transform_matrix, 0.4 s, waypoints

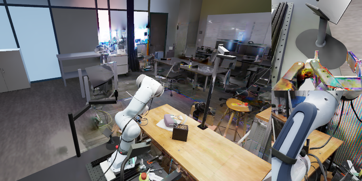R 96 305 67, -85 -2 -52, 3 99 -10, 54. Camera -408 -792 1020, 47 78 -40, 86 -52 0
matrix: -0.520 0.030 -0.854 0.096 0.098 0.995 -0.025 0.305 0.849 -0.097 -0.520 0.067; gripper: 0.054

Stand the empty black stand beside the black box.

matrix: -0.505 0.054 -0.861 0.059 0.159 0.987 -0.031 0.294 0.848 -0.153 -0.507 0.064
